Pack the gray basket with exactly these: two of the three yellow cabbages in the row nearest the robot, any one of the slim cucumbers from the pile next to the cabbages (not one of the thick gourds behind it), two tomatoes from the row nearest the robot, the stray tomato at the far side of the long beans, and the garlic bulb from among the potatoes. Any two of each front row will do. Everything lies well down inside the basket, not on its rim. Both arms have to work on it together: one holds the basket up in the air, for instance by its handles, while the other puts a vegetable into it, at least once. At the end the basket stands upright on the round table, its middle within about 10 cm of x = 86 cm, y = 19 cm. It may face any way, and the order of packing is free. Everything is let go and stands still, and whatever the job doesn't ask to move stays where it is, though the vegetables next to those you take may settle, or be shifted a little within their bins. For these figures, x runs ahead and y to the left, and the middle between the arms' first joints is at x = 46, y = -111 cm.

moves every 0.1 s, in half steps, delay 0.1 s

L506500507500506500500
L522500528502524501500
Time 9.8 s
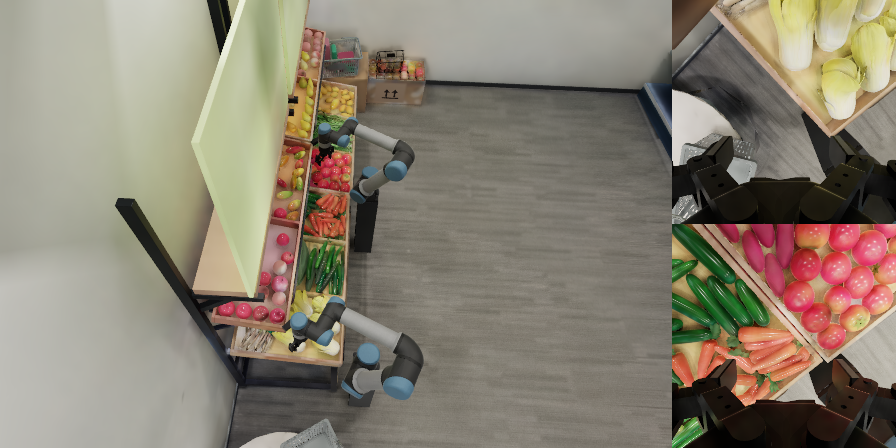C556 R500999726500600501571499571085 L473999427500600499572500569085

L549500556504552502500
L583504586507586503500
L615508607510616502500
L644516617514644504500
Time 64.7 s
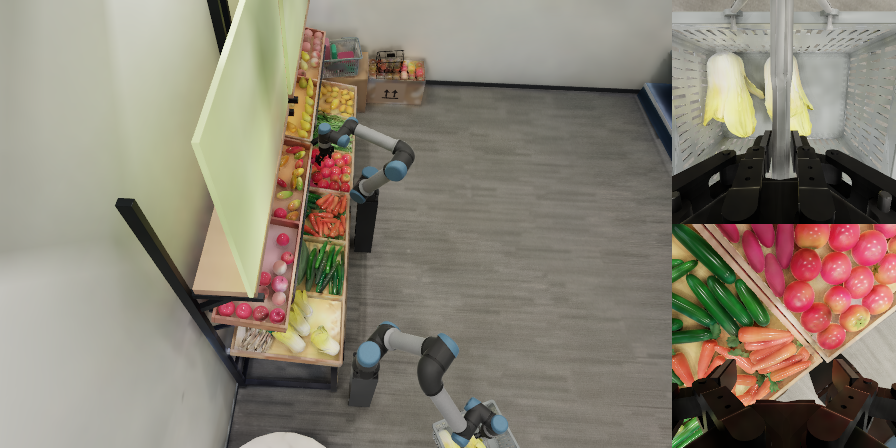C556 R500999726500600501571499571085 L702999340500600500594500535017

L593530663499470502490
L568524627499478502490
L542518584500486500490
L523512549500492500490
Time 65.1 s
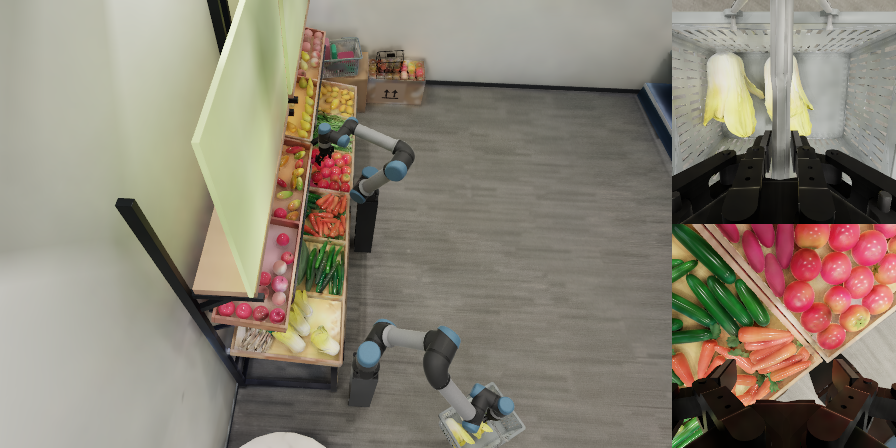C556 R500999726500600501571499571085 L714999359500600500589500547017

L512510526
L505508513
L501508507
L500506504
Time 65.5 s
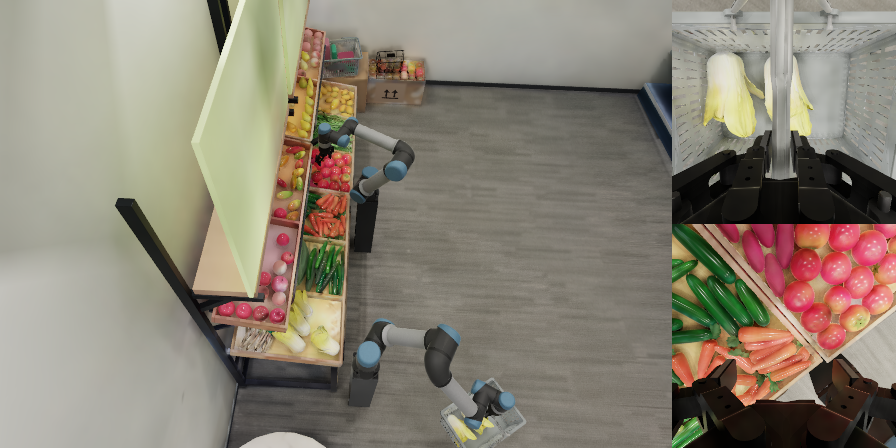C556 R500999726500600501571499571085 L716999364500600500587500549017

L499506502
L499504502
hold
hold
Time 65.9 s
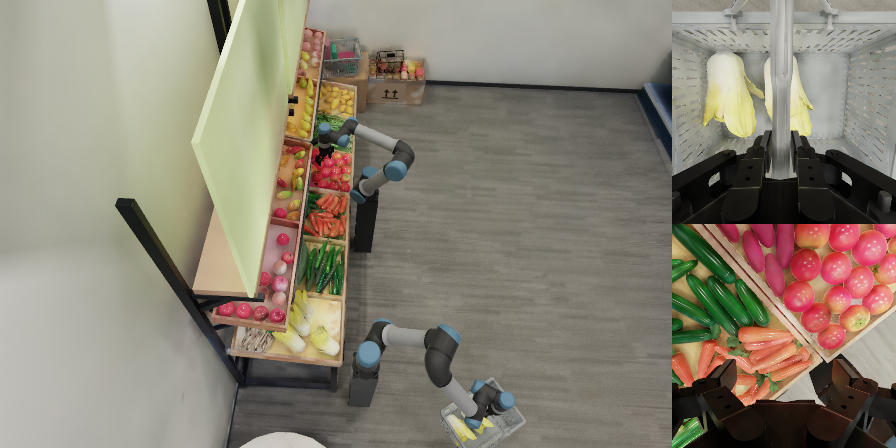C556 R500999726500600501571499571085 L716999364500600500587500549017

hold
L505500509500498500490
L516498536500492500490
L532498582500484500490
L550496638500472500490
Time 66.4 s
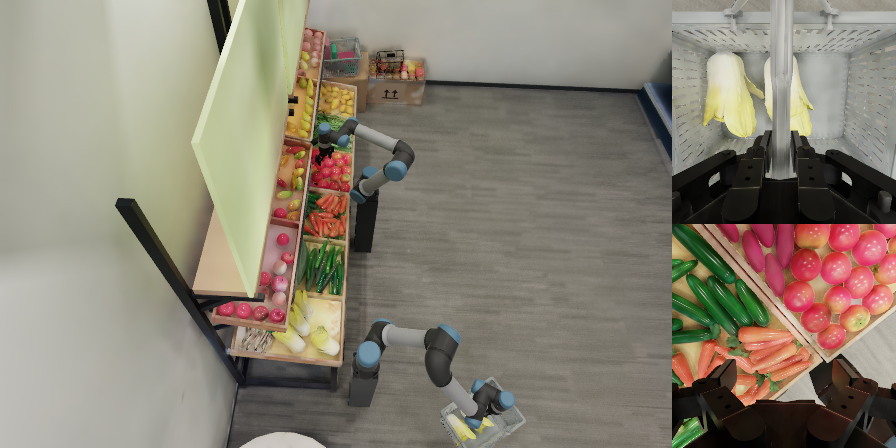C556 R500999726500600501571499571085 L717999366500600500587500550017

L566496703500460500490
L571494766500450500490
L556496723500458500490
L551494767500450500490
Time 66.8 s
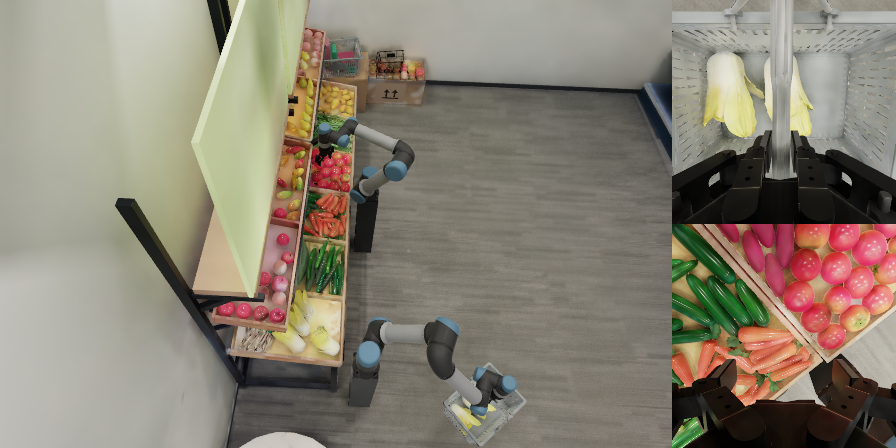C556 R500999726500600501571499571085 L724999387500600500579500562017

L533496701501464503490
L528494761499452502490
L515496702499464502490
L505494772500450500490
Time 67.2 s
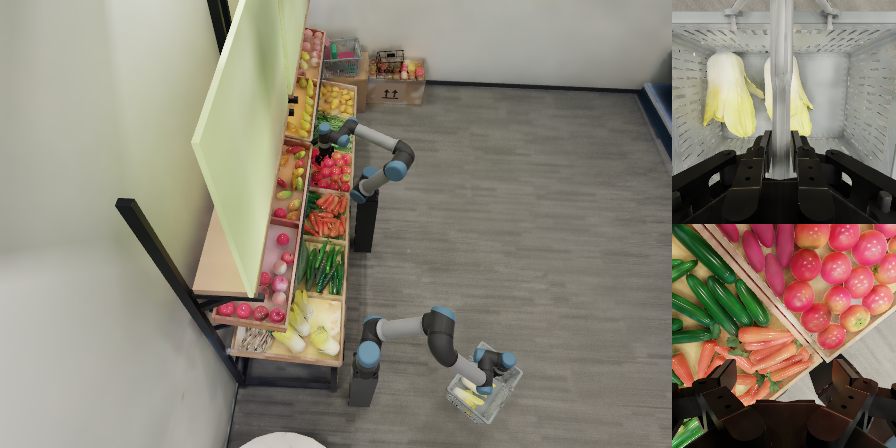C556 R500999726500600501571499571085 L729999415500600500566500575017

L499496714500462500490
L480494787500448500490
L480494725500460500490
L452492798500446500490
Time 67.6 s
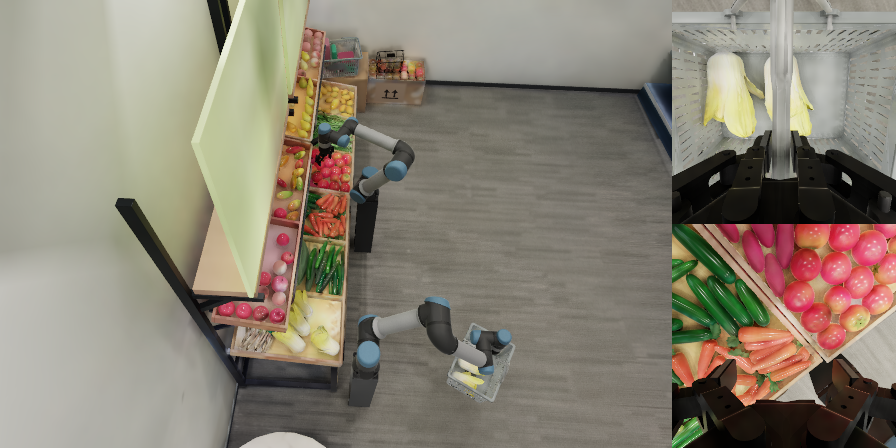C556 R500999726500600501571499571085 L730999445500600500552500586017

L457494732500458500490
L422494802500444500490
L434494734500456500490
L392494799500444500490
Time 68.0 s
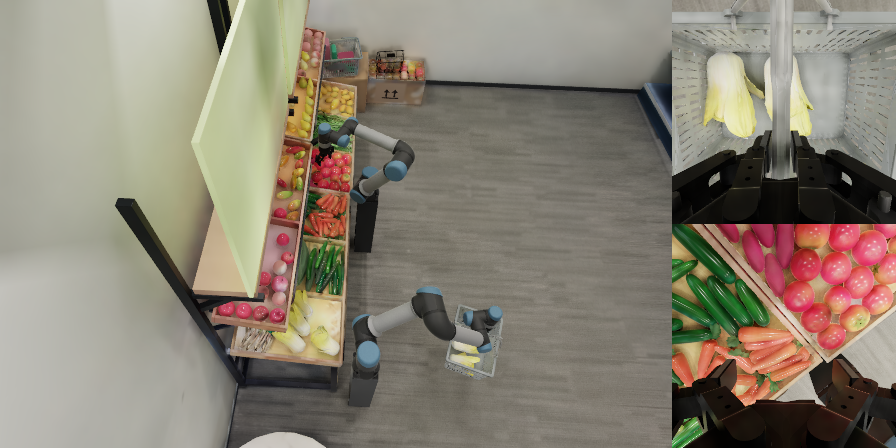C556 R500999726500600501571499571085 L724999477500600500534500594017

L410494729499456502490
L364494788499444502490
L388494719499458502490
L339494771500446500490
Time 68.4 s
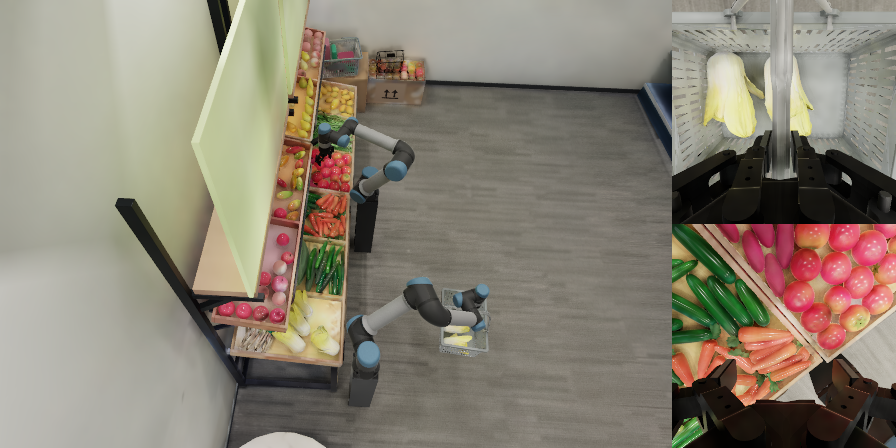C556 R500999726500600501571499571085 L712999508500600500514500599017

L371494704500458500490
L320494747500446500490
L357494687500460500490
L307494721500450500490
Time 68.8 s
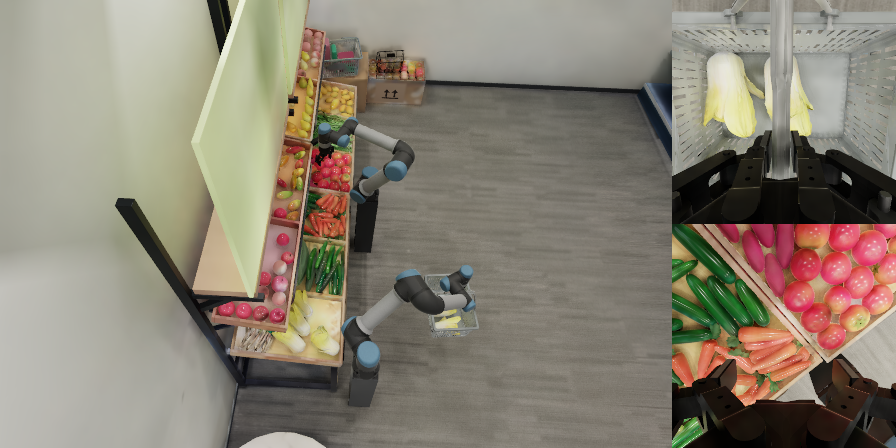C556 R500999726500600501571499571085 L695999537500600500494500600017

L349494665500462500490
L303494692500452500490
L347494642500464500490
L306494663500456500490
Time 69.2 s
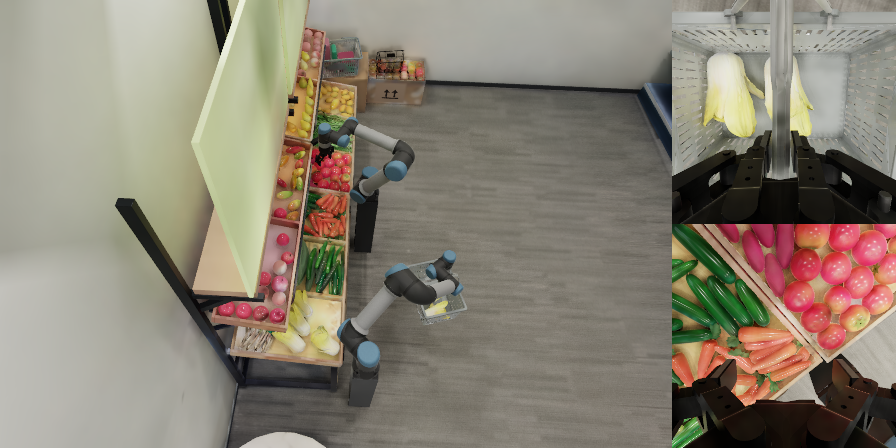C556 R500999726500600501571499571085 L675999560500600500476500597017

L278494667500452500490
L318494633500462500490
L304494629499460502490
L312494613499462502490
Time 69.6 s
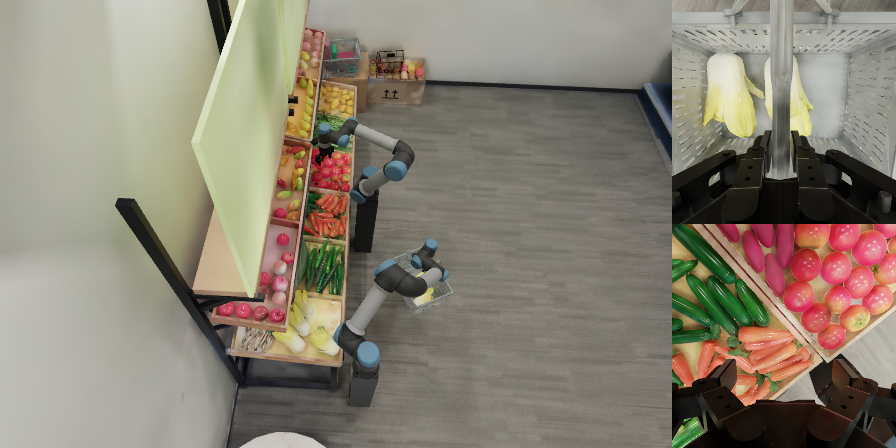C556 R500999726500600501571499571085 L652999579500600500459500591017

L326496597499466502490
L359496575500472500490
L404498550500482500490
L443498528500490500490
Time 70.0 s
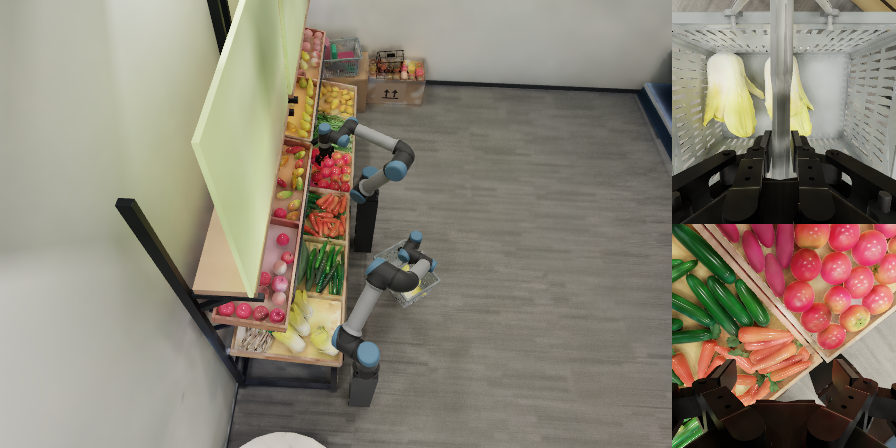C556 R500999726500600501571499571085 L631999591500600500447500585017

L471498515
L486498507
L495498502
hold
